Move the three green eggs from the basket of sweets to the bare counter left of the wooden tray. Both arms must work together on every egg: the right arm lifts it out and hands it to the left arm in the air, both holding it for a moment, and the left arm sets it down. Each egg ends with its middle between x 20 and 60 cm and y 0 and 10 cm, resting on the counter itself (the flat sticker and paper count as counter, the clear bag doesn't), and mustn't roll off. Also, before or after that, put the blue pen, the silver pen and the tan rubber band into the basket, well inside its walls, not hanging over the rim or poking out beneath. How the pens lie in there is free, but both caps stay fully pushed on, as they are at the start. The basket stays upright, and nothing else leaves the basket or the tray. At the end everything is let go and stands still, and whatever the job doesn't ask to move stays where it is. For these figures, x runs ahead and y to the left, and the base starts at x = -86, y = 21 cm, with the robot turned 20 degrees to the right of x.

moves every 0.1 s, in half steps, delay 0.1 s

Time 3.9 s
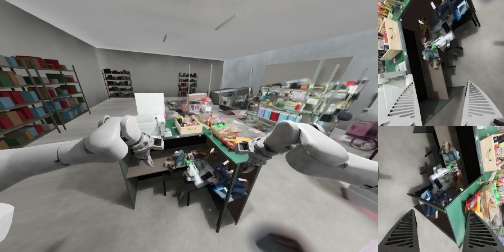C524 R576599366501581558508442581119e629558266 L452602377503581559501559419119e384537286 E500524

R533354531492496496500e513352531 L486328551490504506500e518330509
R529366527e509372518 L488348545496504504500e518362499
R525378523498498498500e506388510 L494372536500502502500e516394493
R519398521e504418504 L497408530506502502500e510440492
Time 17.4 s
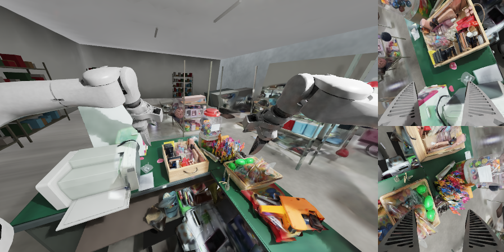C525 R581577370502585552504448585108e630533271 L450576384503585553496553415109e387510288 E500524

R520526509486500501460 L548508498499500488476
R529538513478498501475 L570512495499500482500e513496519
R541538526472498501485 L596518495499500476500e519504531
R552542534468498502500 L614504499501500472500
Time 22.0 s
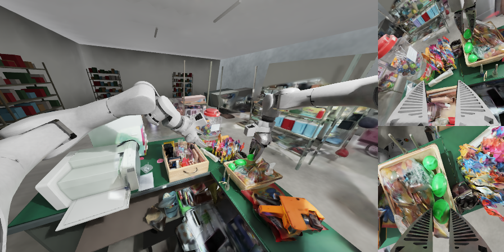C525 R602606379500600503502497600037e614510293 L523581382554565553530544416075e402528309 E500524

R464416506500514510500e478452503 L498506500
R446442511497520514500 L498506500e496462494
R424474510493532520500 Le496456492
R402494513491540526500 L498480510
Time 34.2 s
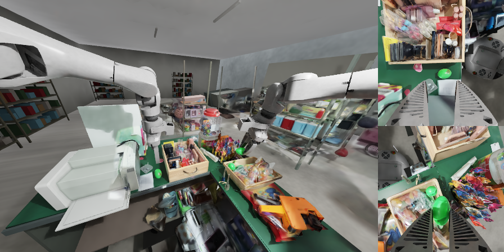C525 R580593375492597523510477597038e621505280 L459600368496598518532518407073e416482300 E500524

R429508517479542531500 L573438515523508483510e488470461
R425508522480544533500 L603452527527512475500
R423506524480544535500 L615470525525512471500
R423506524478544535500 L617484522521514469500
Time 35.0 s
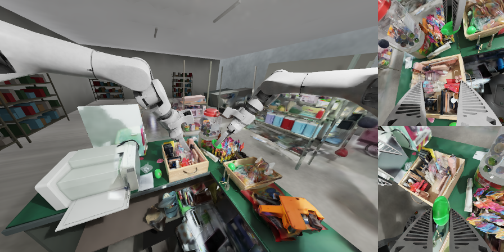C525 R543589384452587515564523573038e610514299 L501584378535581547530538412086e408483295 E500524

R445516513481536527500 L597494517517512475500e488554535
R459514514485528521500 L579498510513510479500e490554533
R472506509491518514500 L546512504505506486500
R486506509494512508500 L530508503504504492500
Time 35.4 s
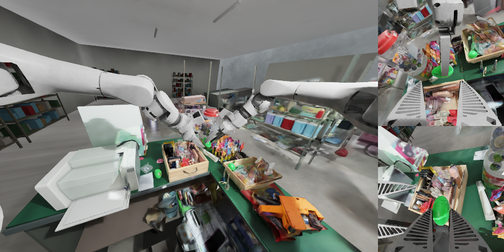C525 R530589387440578517572544553038e608521302 L519581381551568553530543415086e406491300 E500524

R496500506498506504500 L514502501
R502500506 L506502498
R504500506
R504500506
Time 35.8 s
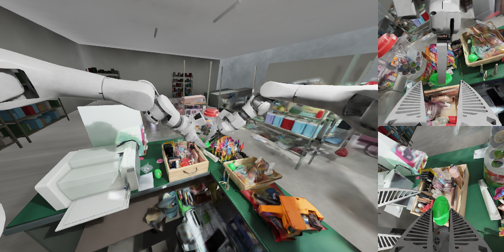C525 R529590387438577518573547550038e609522302 L522582382553566553530543415086e406493302 E500524

R504498506e500490498
R504498506e500490498
R500494504
hold
hold
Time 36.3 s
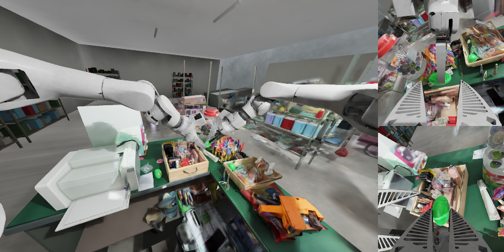C525 R529590388439577518573547550038e609522302 L522582382553566553530544415086e406493302 E500524

L504506508
L507514514
L513528523
L517540529
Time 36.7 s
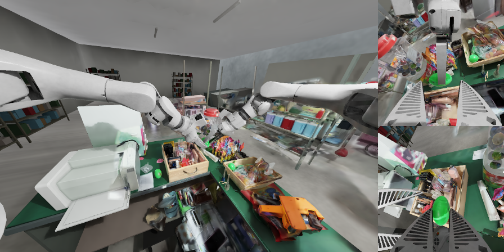C525 R529590388439577519573547550038e609522301 L523583384554566553530544415086e408494303 E500524

L521542527
L521538525
L517530519
L513524513
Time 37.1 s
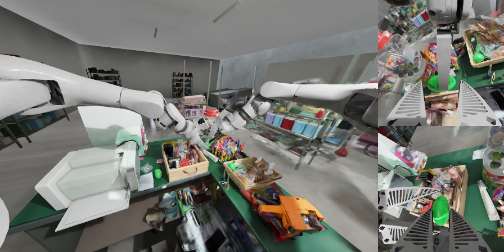C525 R529590388439577519573547550038e609521301 L528590389554566553530544415086e413497309 E500524

L506514508500500500495
L502508504500500500495
L498504502500500500492
L498504502500500500492
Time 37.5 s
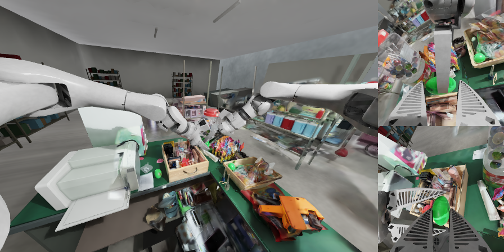C525 R529590388439577519573547550038e609521301 L529592390554566553530544415080e415498310 E500524

L498504502498500500492
L498504500498500500492
L498502500500500500492
L498502500500500500492
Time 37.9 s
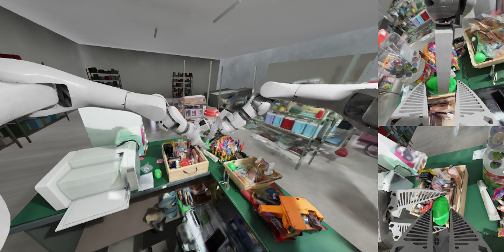C525 R529590388439577519573547550038e609521301 L529592390554566553530544415071e415499310 E500524

L500500500500500500495
L500500500500500500495
L500500500500500500506
hold
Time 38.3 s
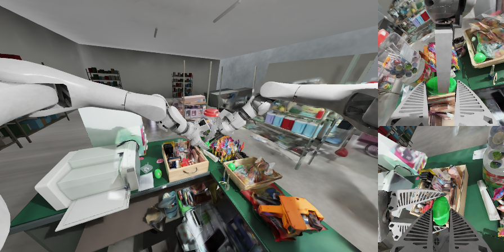C525 R529590388439577519573547550038e609521301 L529592390554566553530544415070e415499310 E500524

hold
hold
hold
R500500500500500500522
R500500500500500500522
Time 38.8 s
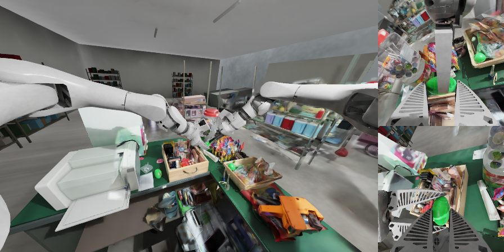C525 R529590388439577519573547550042e609521301 L529592390554566553530544415070e415499310 E500524

R500500502500500500513
hold
hold
hold
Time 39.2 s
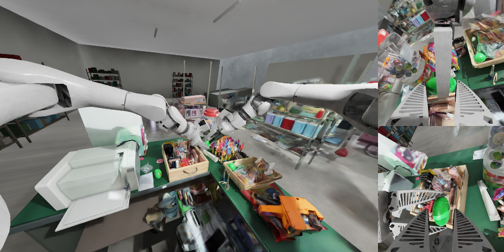C525 R529590388438577519573547550058e609521301 L529592390554566553530544415070e415499310 E500524

hold
R510492498
R518482495
R538464490 L488500501498498502500
R551452486500502498500 L478500501496498504500
R565480483498502492495 L454500498492496510500
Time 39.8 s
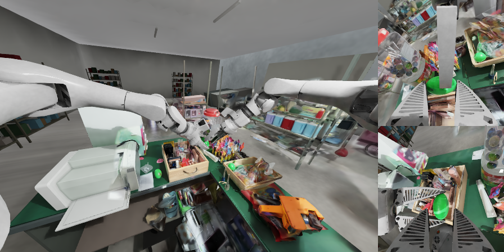C525 R534585386438577518573547550058e610519300 L528592390553566553530544415070e414498310 E500524

R573510479495502486495e513476481 L432498499489492515500
R591546468491504480492e517482477 L404494501487490521500
R598554465491504478493 L384492501483488525500
R604566461489506477495 L374490502481488527500e489474477
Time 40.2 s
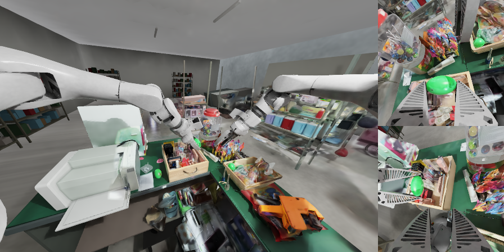C525 R550590381448584515579541546049e613516296 L512593389542577548529539413070e413493306 E500524

R606570459489506475500 L372488502483488527500e491480480
R594560463491504478500 L366494500481486529500
R577550470493504482500 L368492500481486529500
R551534480495502488500e505482488 L372486502483486529500
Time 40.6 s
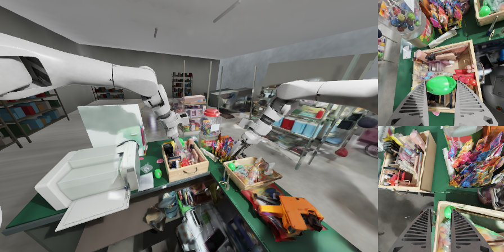C525 R569603373462592511586531541046e616517293 L486593388521590539529532410070e413488302 E500524

R535522486496502492500e500474492 L374486502483488527500
R504494506 L384496503481490525500
R498494506 L392508503481490523500
L422538504481492515500
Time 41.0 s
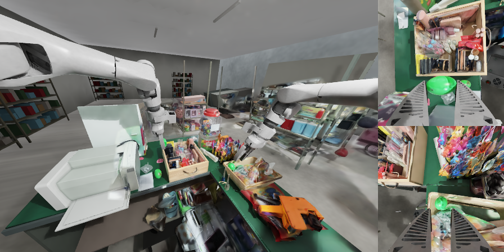C525 R575607370467594509588527539046e616514291 L459594388500597526531525408070e418483302 E500524

Re496478496 L448564506480496507500
Re496474496 L472598505476498499500
R494486510 L492618506476500493500
L500610504480500493500
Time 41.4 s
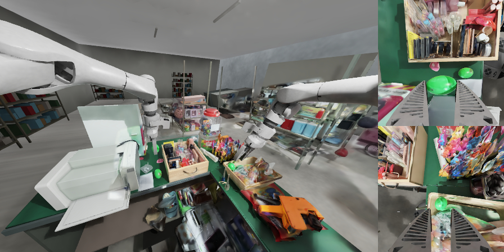C525 R575607371467594509588527540046e616512291 L449609389496599511533512407070e425488309 E500524

R502504498 L500594502482500495500
R502504498 L500564502488502497500
Re494474496 L500542500492502498500e507538518
Re494476496 L500520498
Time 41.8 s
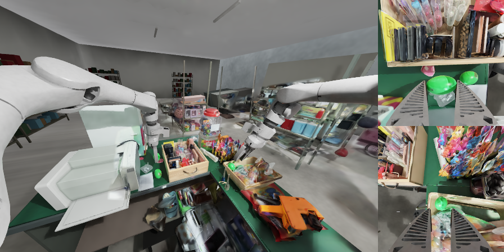C525 R575607370467594508588528539046e616511291 L449624390500600501533501406070e430500317 E500524

R498490508 L498512494
R500500500
R504506496
R504504496
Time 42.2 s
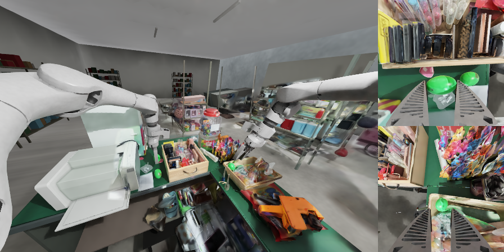C525 R575606371467594509588527540046e615509291 L449626389500600500533500406070e430502318 E500524

hold
hold
hold
hold
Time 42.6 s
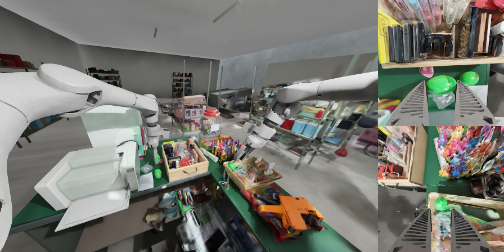C525 R575607371467594509588527539046e615509291 L449626389500600500533500406070e430502318 E500524

R496512502 L500508502
R490524504 L500518502
R484548503 L502538500
R478562503 L502552502
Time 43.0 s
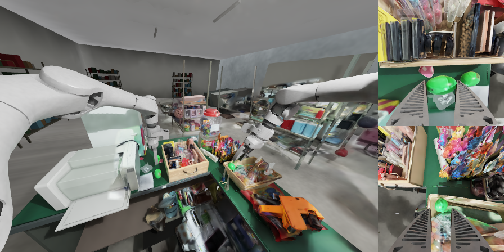C525 R574609372467594509588527539046e615510292 L449629390500600499534500406070e430504319 E500524

R478558501 L504548498
R482548501 L506538498
R486534501 L508524500
R490524500 L508518500
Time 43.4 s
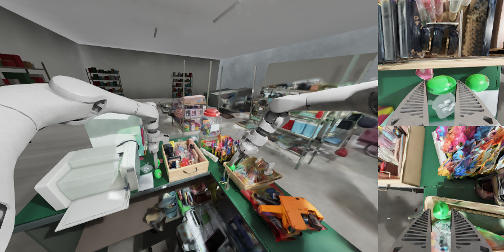C525 R571619372467594509588527539046e614514294 L448637390499600500533500406070e430508320 E500524

R494512500500498500495 L508510500502500500516
R496506498500498500495 L508504500502500500516
R498504500500500500492 L506502498500500498510
R500504500500500500492 L504500500
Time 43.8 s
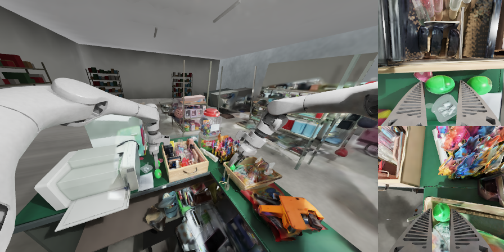C525 R570621372466594509588528539040e614515294 L449639390499600500533501406084e431509321 E500524

R498504500500500500492 L506500500
R498502500500500500492 L504500498
R500502500500500500495
R500502500500500500495
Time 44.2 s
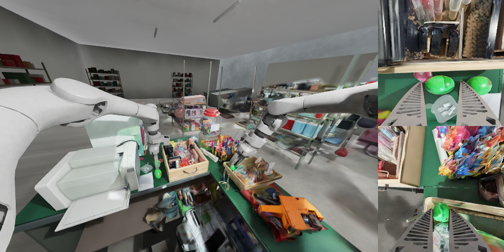C525 R570621373466594509588528539036e614515294 L449639389500600500534500406084e430509321 E500524

R500502500500500500506
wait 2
R500490500 L500488500
R500480502 L500476500
R504452502 L500444498
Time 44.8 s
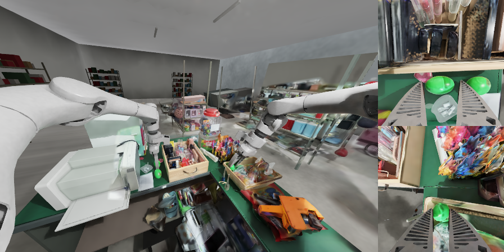C525 R570621372466594509588528539036e614514294 L449637390500600501533500406084e430507320 E500524

R506428504 L498420498502498502500
R518410503 L498388500512500505500
R528400501 L498368496518500507500
R510412506504500502500 L504358498524500507500
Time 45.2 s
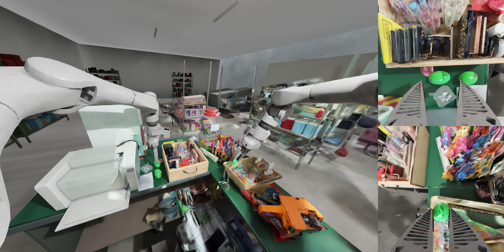C525 R571608372466594508587528539036e614510293 L450620389498600505533505406084e427497315 E500524

R488430511504498506500 L510358498528500507500e453430436
R451454520507498512500 L536380492528502499495e449454442
R427470531509498514500 L552408492526504491495
R402478537509496520500e485496515 L584444488523506481492
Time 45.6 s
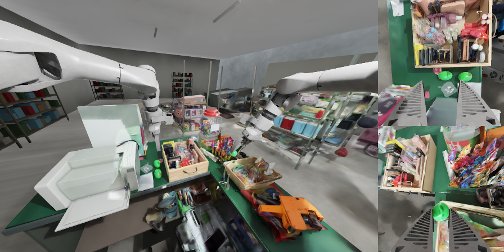C525 R566595375460591512585532541036e613506292 L457595388498597524531523408081e418485304 E500524

R388484539509496522500e483504521 L608466487521510475492
R390486539511496520500 L611490483519510473492
R392488537509496520500 L615496485519512471492
R409492530507496518500 L619500484519512471494e472528497
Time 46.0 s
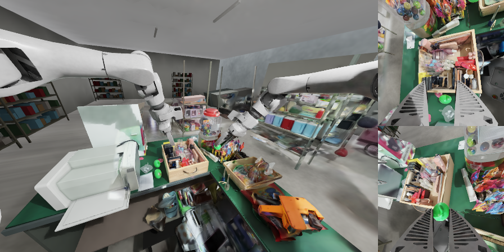C525 R544591383447583517579541546036e610507296 L480585386518590540530533410068e408488299 E500524

R427496525505496514500 L623496484519512471500e480528503
R453498516504498508500 L623488486521514471500
R468496509502498506500e496516508 L621494484519514471500
R484496503e500512506 L603498485515512475500
